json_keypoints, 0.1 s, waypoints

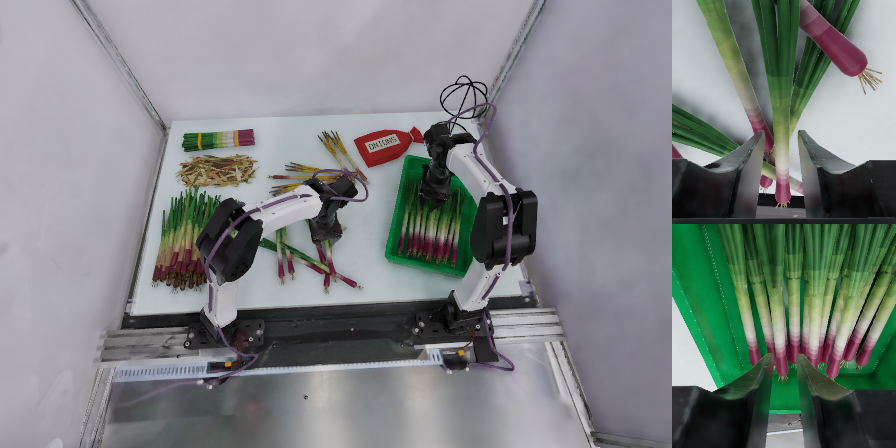R 316 -264 103, 11 -4 -99, -29 -96 0, 20. L 245 31 45, 17 4 -99, 16 -99 -1, 28. Camera -169 13 963, 45 -1 -89, -5 -100 -1
{"right": {"points": [303.5, -259.4, 222.5, 322.0, -244.8, 103.2, 310.3, -282.6, 103.3]}, "left": {"points": [224.8, 26.5, 163.2, 248.7, 7.0, 44.7, 240.8, 54.8, 45.2]}}

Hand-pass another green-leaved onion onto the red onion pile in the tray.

{"right": {"points": [304.1, -259.4, 222.5, 322.7, -244.9, 103.2, 310.9, -282.4, 103.3]}, "left": {"points": [225.4, 24.7, 155.9, 247.9, 5.6, 37.1, 240.7, 52.9, 37.8]}}
